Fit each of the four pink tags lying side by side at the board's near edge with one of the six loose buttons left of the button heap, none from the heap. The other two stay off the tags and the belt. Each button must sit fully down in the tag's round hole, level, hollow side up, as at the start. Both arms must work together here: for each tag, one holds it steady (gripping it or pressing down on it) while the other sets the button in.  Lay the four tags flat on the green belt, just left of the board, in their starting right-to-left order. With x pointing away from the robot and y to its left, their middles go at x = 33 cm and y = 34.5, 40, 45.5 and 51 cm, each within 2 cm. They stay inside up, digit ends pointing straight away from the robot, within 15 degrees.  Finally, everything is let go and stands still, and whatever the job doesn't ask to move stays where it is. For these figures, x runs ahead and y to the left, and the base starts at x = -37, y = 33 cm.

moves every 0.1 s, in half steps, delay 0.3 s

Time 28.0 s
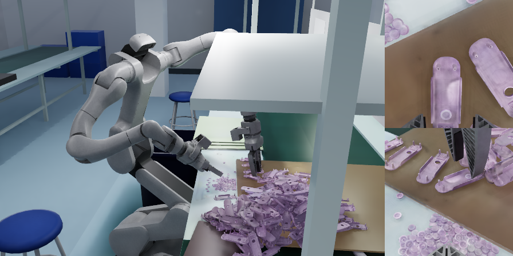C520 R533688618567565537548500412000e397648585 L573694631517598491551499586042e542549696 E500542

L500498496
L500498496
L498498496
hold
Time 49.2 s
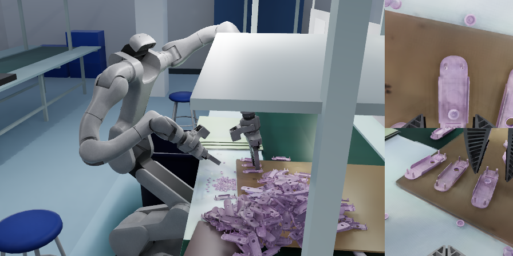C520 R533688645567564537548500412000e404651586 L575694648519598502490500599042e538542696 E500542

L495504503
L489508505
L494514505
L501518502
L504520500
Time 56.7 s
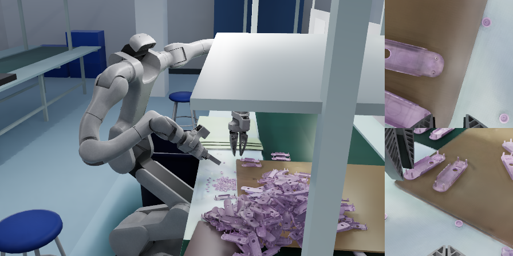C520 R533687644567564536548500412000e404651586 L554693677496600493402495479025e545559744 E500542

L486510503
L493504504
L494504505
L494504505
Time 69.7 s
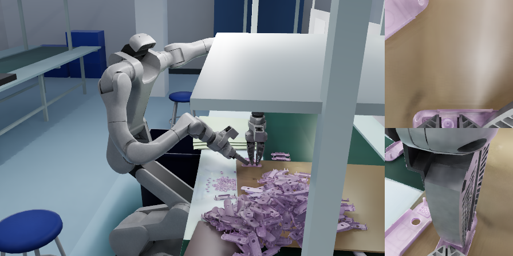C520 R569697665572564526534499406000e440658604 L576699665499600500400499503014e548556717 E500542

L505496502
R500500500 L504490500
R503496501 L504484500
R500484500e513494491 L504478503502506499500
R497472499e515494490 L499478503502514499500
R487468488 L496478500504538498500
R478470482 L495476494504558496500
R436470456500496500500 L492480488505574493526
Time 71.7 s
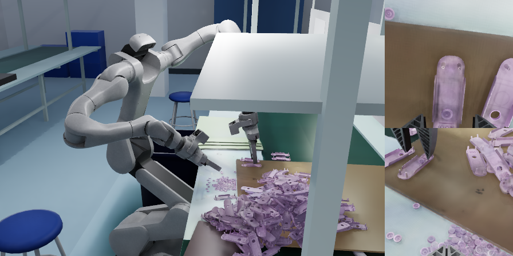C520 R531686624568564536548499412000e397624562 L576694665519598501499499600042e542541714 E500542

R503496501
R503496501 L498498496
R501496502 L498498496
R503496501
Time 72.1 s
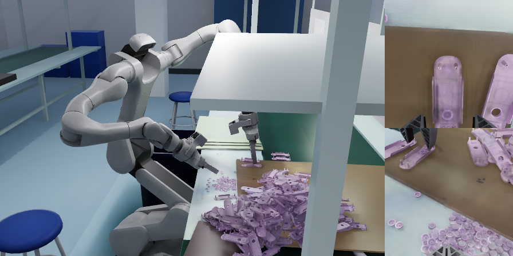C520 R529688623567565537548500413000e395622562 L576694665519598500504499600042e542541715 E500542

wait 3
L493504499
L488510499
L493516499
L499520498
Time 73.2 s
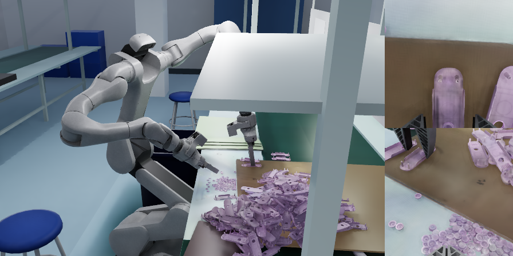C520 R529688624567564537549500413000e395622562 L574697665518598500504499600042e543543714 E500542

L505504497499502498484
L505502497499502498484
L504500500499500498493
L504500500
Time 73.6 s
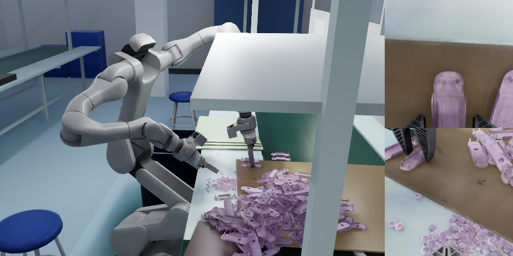C520 R529688624567564537549500413000e395622562 L574699665518598500504499600037e543544713 E500542

L504500500
L504500500
L504500500
hold
hold
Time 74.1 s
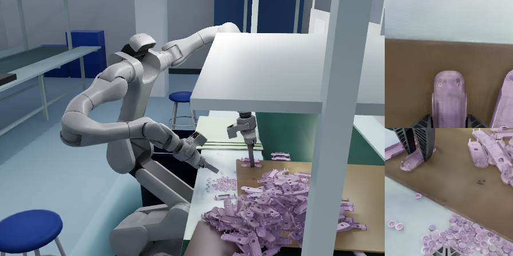C520 R529688624567564537549500413000e395622562 L574699664518598500504500600029e543544713 E500542

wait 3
L500494500
L500488500
L506480508
L509474518
L531476545
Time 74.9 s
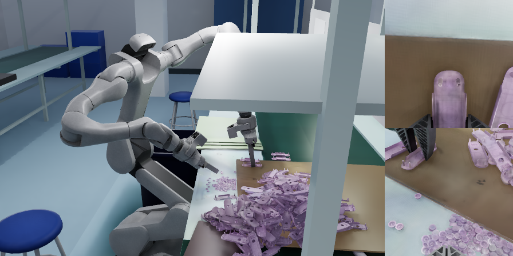C520 R529688623567564537549500413000e395622562 L575698664519598499504500600029e543544713 E500542

L551480566501502502500
L569486584500502500500e503512581
L578492593e504524592
L578500606499500503500
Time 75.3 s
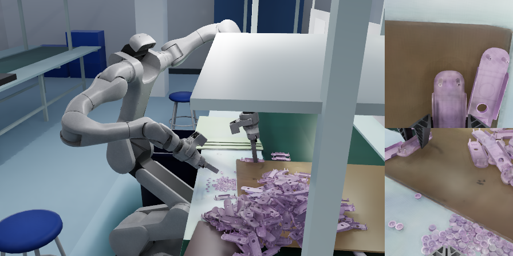C520 R529688623567564537549500413000e395622562 L579694671519598500505499600029e542542719 E500542

L580500605
L581498603499502503500e501536564
L582500604e502546562
L572520612499500503500
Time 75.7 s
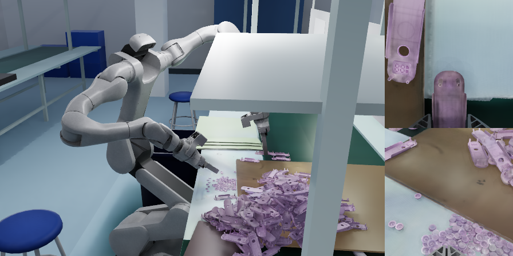C520 R529688623567564537549500413000e395622562 L596693690520598500507499600029e543545733 E500542

L569532606
L552544581
L536554563e522558487
L515546530e515546495
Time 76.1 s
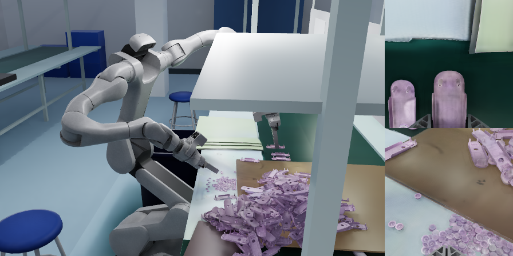C520 R529688624567564537549500413000e395622562 L613694710520598498509500600029e543552741 E500542

L495538521
L489522505
L494510501
L499504498501502502511
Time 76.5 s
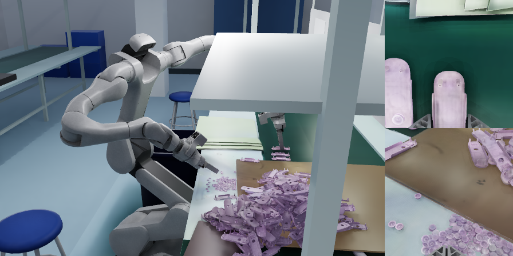C520 R529688624567564537549500413000e395622562 L621701720520598499509499600029e547560739 E500542

L501502497500502500511
L496502497499500503507
L496500496
L496500496
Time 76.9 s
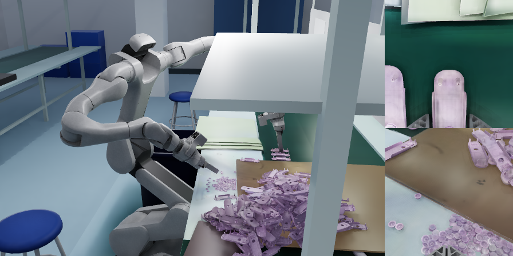C520 R529688624567564537549500413000e395622562 L621703721520598499509499600035e547562739 E500542

L496502497
L497502499
hold
hold
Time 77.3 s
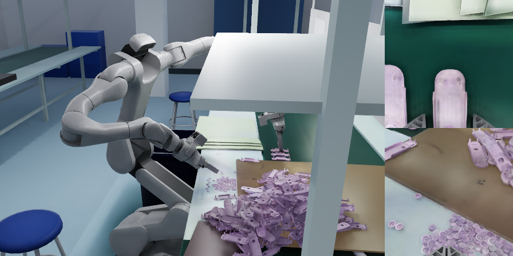C520 R529688624567564537549500413000e395622562 L621703721519598499509499600038e547562738 E500542

hold
L499488498
L500476500
L497456499500494500500
L492442497500488500500
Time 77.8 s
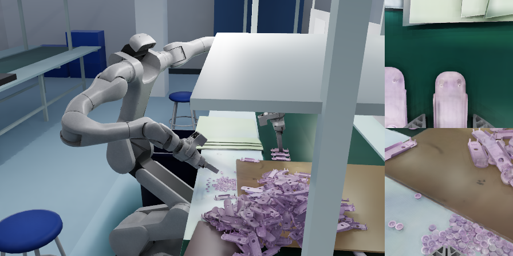C520 R529688624567564537549500413000e395622562 L620703720518598499509500600038e547562738 E500542

L476446483496464502500
L462456470495440503500
L447474453495422503481
L461488466496446502481e486502534
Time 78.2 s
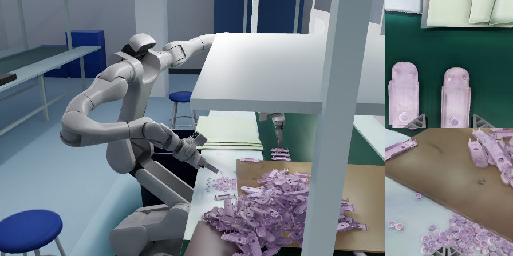C520 R529688624567564537549500413000e395622562 L618695719517598499501500600038e545557741 E500542

L446498460496438504492e489508528
L417504441493414508500
L390506423492398511500
L388502420494396510500
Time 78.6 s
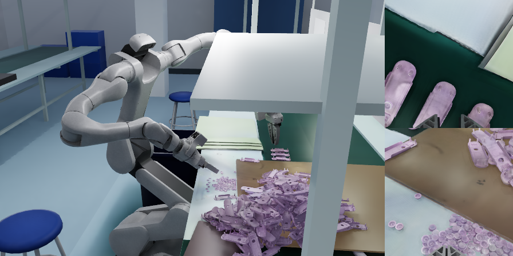C520 R529688623567564537549500413000e395622562 L609690710514599502459504591017e541554748 E500542

L410504451499424507500
L407508453500422509500
L435508472501446506500
L426512468502444508500e520538481
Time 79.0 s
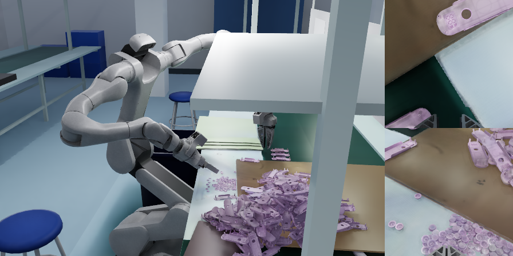C520 R529688623567564537549500413000e395622562 L593690695508600501417506556018e542554747 E500542

L406508438497424508500e526566480
L379522442503436510500
L365524440505450511500e527538442
L356512418505470506500e524510419
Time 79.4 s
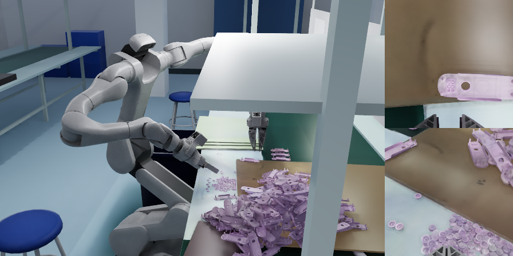C520 R529688624567564537549500413000e395622562 L580688681504600498401504514018e545557743 E500542

L345500396504480504500e520486394
L341494388505488502500e514472377
L347494387504492500500e506466365
L376510405505496497500e502478376
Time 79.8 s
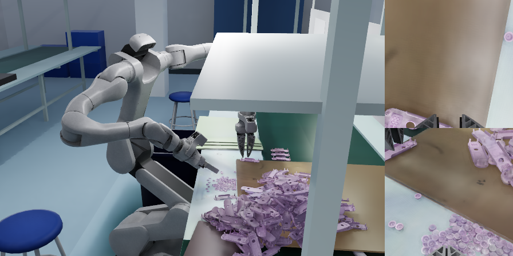C520 R529688624567564537549500413000e395622562 L563692671500600498400499490018e548562735 E500542

L412528428e499498395
L456534462
L480534488
L493522499
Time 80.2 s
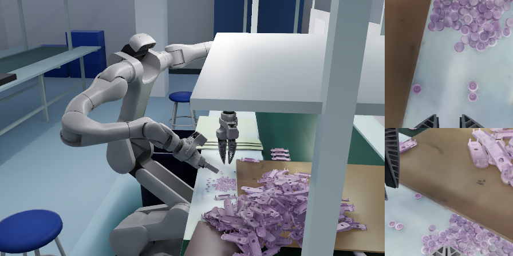C520 R529688623567564537549500413000e395622562 L539693654499600499401499486018e549560717 E500542

L499510503
L504504503
L504504503
L504504503
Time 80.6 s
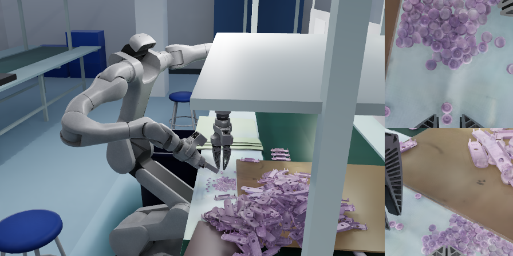C520 R529688623567564537549500413000e395622562 L534697650499600500401499486018e549562710 E500542

L504502503
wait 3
L502506499
L504510498
L502512499
L497510499
L496510500
L496508500
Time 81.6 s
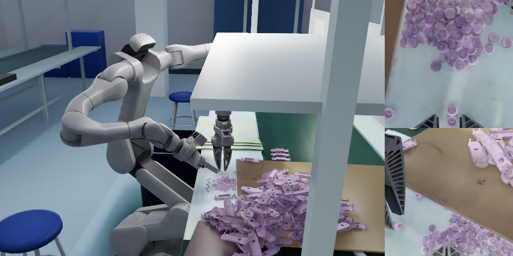C520 R529688623567564537549500413000e395622562 L536699650500600500401500486018e550563710 E500542

L494508501
L494506501
L496502500
hold
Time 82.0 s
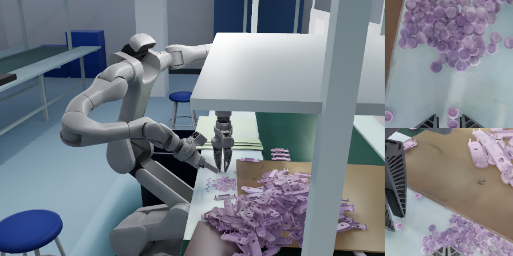C520 R529688623567564537549500413000e395622562 L536700650500600500401500486018e550564709 E500542

hold
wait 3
L498500501500500500490
L498500501500500500490
hold
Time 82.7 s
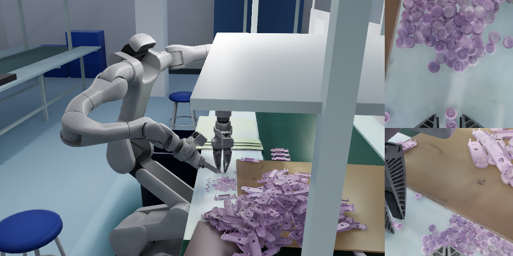C520 R529688623567564537549500413000e395622562 L535701650500600500401500486018e550564709 E500542

hold
hold
hold
hold
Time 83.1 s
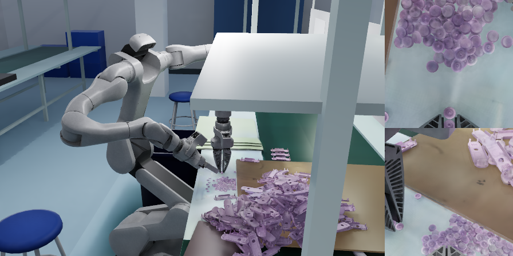C520 R529688623567564537549500413000e395623562 L535701650500600500401500486010e550564709 E500542

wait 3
L500492500
L500482500
R502500513500502500500e499534521 L516468510500504500500
R503502523e502552530 L531456518500508500500
R507502555502508499500 L559464537500516500500
R514500578500510500500 L581476554500522500500
R544490597502510499500 L590490571503522501500e500500572
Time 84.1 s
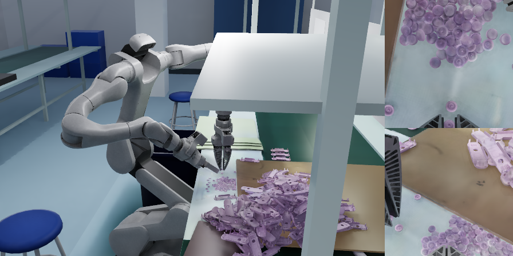C520 R529687624567565536548499412000e396627564 L536697651499600500401499488010e550562712 E500542

R570484599503512496500 L589500579504522503500e495492565
R581480603503512496500 L593498574503522501500
R580484605503512496500 L600498575500524500500
R579484608503512496500 L597502568500524500500e485470541
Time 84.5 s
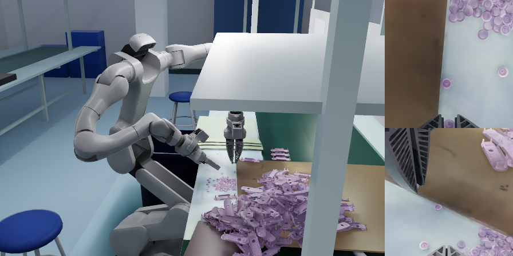C520 R533690639569566531542499409000e404644577 L552693660499600499400499503010e550561723 E500542

R577486605502514499500 L592504559498524501500e488474530
R579496604502514499500e583516613 L565498528497516499500
R580504605504512498500e574502597 L536500509496506497500
R584514579501512497500 L515500504
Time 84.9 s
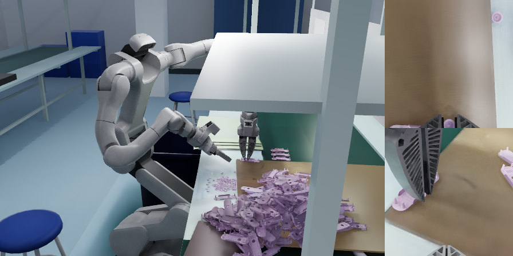C520 R548689658572565524533499406000e424659601 L569696675498600501402498519010e548558732 E500542

R581522567502510499500 L506500504
R556518541502506499500 L504498500
R531510522
R512506510e502498517
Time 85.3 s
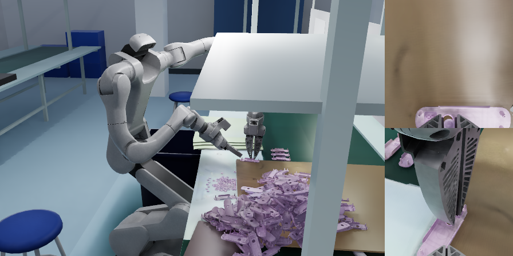C520 R563692676574565518525499403000e437660620 L576696677499600500403499523010e547557734 E500542

R503502505e496500515
R496504504
R498504501
hold
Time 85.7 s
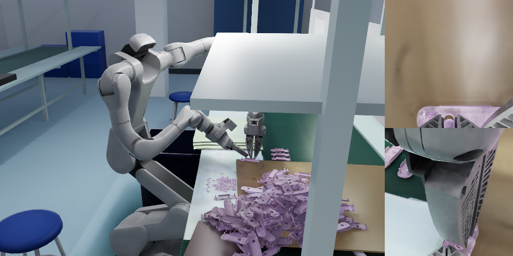C520 R569694679575564517523499403000e441659624 L576696678499600500403500523010e547557734 E500542

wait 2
R499508498 L500502500
R499512498 L498506501
R497510499 L498506501
R497510504 L500508500
R497512504 L500510500
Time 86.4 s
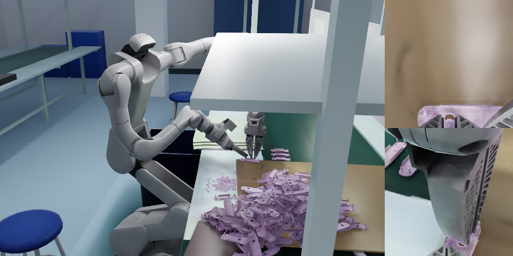C520 R569694680575564517523500403000e440659625 L576696678499600500403500523010e547557734 E500542

R497510504e493502508 L500508500
R498508501e492502511 L500506500
R497508504 L502508499
R496506502 L502508499
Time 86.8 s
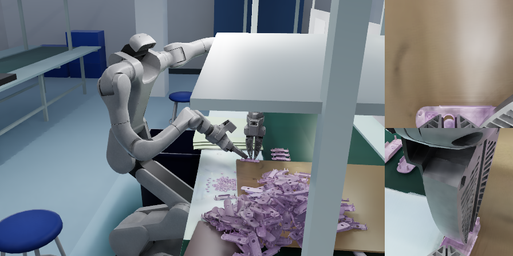C520 R569696679575564517523499403000e440659624 L576697678499600500403499523010e547557734 E500542

R498504501 L502508499
R498504501 L502506499
R498504501 L500504500
R498504501 L499504498
